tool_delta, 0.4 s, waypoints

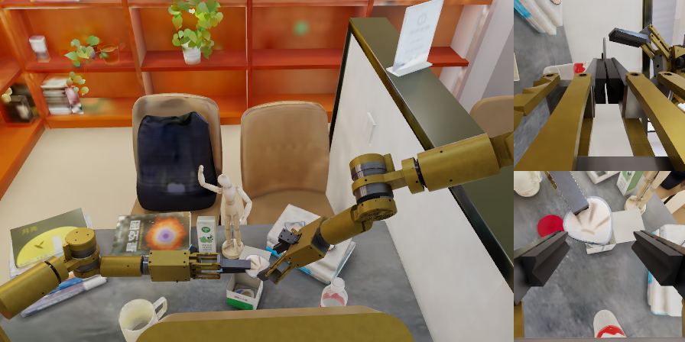R 40 791 582, -45 83 32, 47 -8 88, 71. L -22 805 582, 100 6 5, 7 -99 -13, 2. Camera 1014, 1 65 76, 100 -1 0

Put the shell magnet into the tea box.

R500500500500500500501 L485502517516477518498
